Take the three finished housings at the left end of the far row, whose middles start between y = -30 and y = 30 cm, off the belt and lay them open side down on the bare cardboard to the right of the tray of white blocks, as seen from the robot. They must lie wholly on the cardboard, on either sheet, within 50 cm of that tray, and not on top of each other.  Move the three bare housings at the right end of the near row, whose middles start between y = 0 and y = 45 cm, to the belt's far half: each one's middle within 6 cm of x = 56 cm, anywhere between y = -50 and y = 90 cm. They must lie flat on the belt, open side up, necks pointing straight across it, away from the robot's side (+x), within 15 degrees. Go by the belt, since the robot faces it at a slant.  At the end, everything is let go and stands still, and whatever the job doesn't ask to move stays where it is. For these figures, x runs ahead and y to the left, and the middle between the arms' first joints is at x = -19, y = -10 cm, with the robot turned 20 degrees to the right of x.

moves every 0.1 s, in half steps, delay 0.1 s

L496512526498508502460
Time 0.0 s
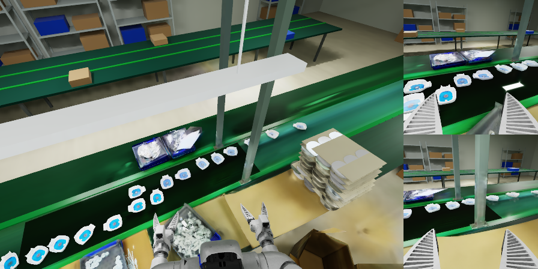C546 R567778377492532594600500508120e561732213 L441780363494534594600497508119e452732202

L493524550495516506460
L496524566495518506460
L497522568496518504460
L497520568496520504460
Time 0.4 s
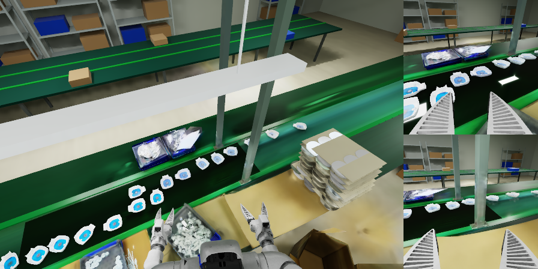C546 R567778377492532594600500508120e561732213 L439786374503539592600501496041e444745210

L495520568495520506485
L493520570497520506500
L494522568497520506500
L492524567495520506500
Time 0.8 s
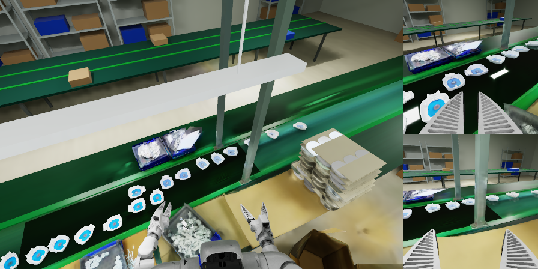C546 R567778377492532594600500508120e561732213 L437792386514542590598505483025e430757226

L492522566495518506500
L492522566495518506500
L494524566493520505500
L492524566495520508500
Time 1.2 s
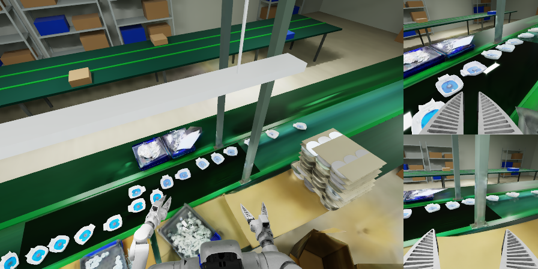C546 R567778377492532594600500508120e561732213 L436798399524547585595507469025e417760242

L490522565495518508500
L488520567495518506500
L486518567495518506500
L488516561497518508500
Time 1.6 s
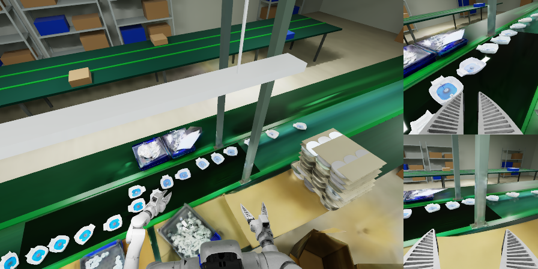C546 R567778377492532594600500508120e561732213 L434804411533552579590509457025e407759259

L489514555497520508500
L488510543495518508500
L487504535495518508500
L489502527497518508500
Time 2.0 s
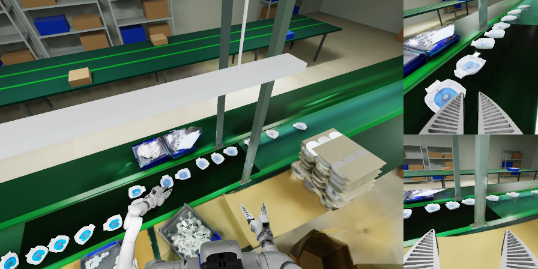C546 R567778377492532594600500508120e561732213 L434808419542557571582510444025e400754273

L488500525497518508500
L492502521495518508500
L490500523495518508500
L490496517500510504500
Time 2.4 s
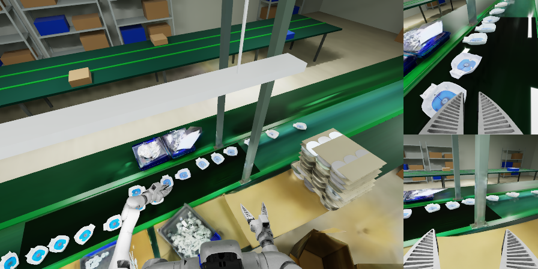C546 R567778377492532594600500508120e561732213 L434810422548561563573511433025e396749282

L488494517500508504500
L497504510498512504500
L492498515497510506500
L493498513497510506500
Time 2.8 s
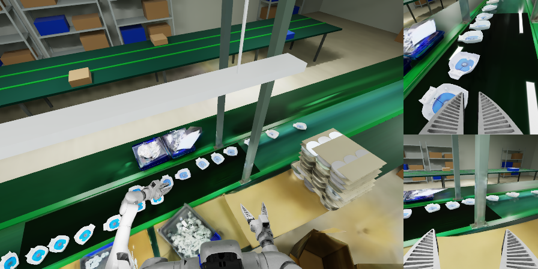C546 R567778377492532594600500508120e561732213 L433811424551564558568511428025e394746289

L495498514498510504500
L495500514498510504500
L495498512500508504500
L493494509
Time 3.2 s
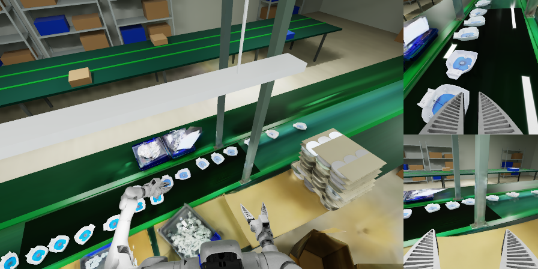C546 R567778377492532594600500508120e561732213 L433812426553566554563512423025e394743295

L496496504e493488505
L498500500e494490503
L496498502
hold
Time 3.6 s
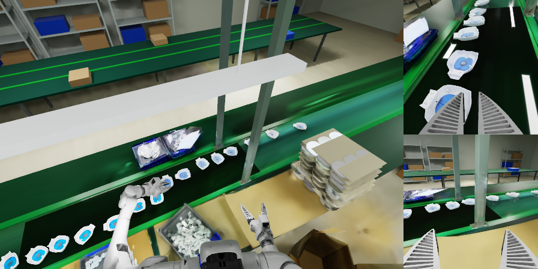C546 R567778377492532594600500508120e561732213 L432811426553566553563512423025e393742296

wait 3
L506514505
L509526511
L509530513
L507526513
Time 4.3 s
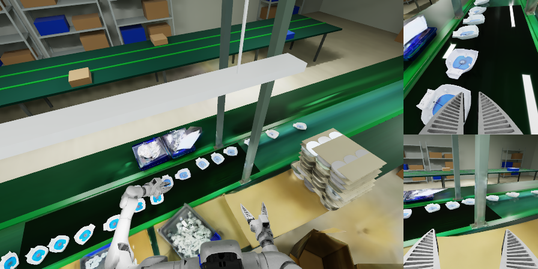C546 R567778377492532594600500508120e561732213 L433816428553566553563512423025e394743298

L505522511
L505520511
L503514508
L503510506
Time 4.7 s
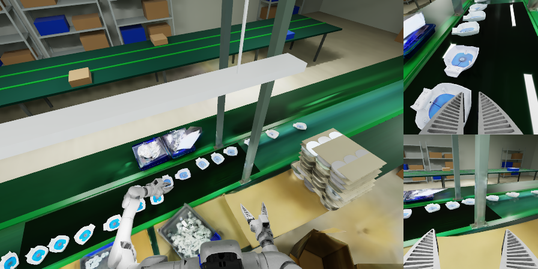C546 R567778377492532594600500508120e561732213 L434820429553566553563512423025e396745300

L502506502502500502475
L500502500502500502475
L500502500500500500494
hold
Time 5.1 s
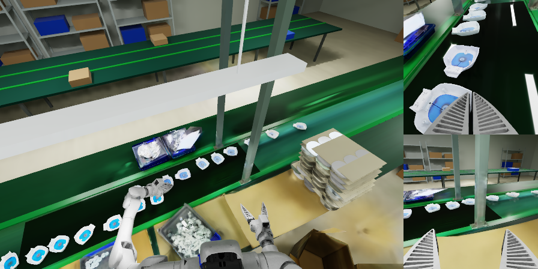C546 R567778377492532594600500508119e561732213 L435820430553566554563513423004e396745300

hold
hold
L500488498
L500474498
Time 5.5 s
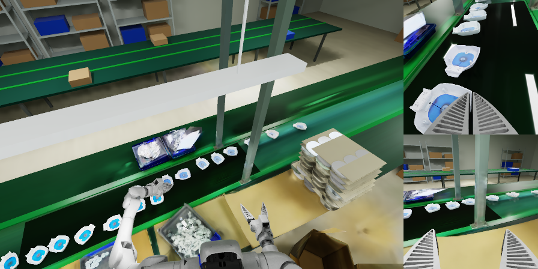C546 R567778377492532594600500508119e561732213 L435819430553566554563513423004e396744300

L498450498
L500432498
L498456498e484476496
L498484500e490484499
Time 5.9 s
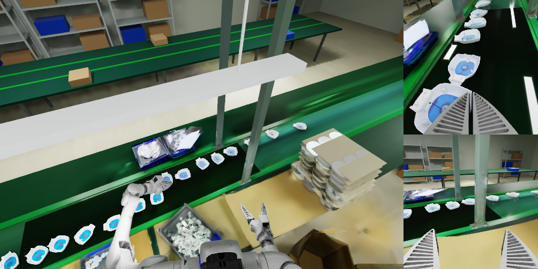C546 R567778377492532594600500508119e561732213 L435809430553566554562513423004e394742299

L494498499
L498496502
hold
hold
R482498500506490499500 L515478489491498487497
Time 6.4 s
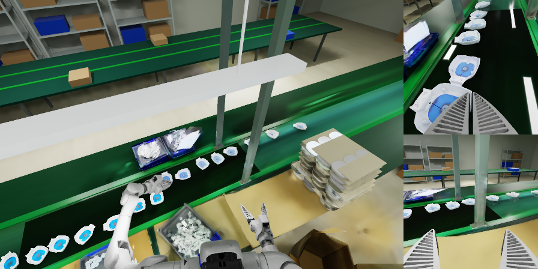C546 R567778377492532594600500508119e563733213 L435809430553566554563513423004e393741299

R464498499512478499500 L532460479482498474497
R458500500514474497500 L540450476481498468497
R458498502514474497500 L542452476481496468497
R457494504514474497500 L545456472479496468497e493484507
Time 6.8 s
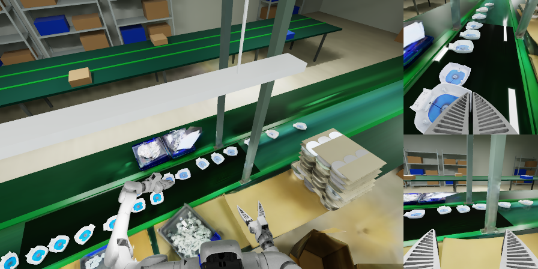C546 R558778377476524594597498525119e567735214 L442801425565560547565489424004e393739301

R459494506516474498500 L547456472479498468497e491480507
R459494508516474498500 L535458473481498470497
R459494508516476498500 L541458472481498468497
R457492510516476498500 L545458470479496468497
